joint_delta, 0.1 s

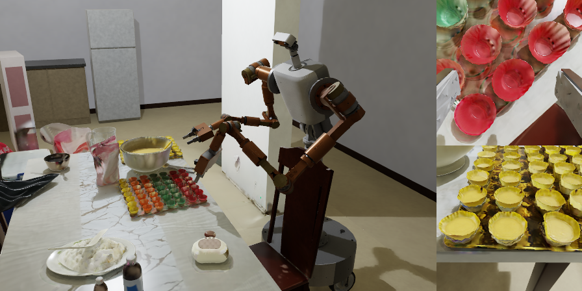R joints 94 -88 -65 -117 22 32 -7, 431 -464 85, 93 -1 -36, -1 -100 2, 84. L joints 19 85 -51 -92 -31 95 -22, 535 113 104, 32 -29 -90, -67 -74 0, 52. Camera 1016 1677 857, -32 -88 -34, -94 34 0

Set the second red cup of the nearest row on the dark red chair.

R497502500501503497501499 L503500503497506497500498
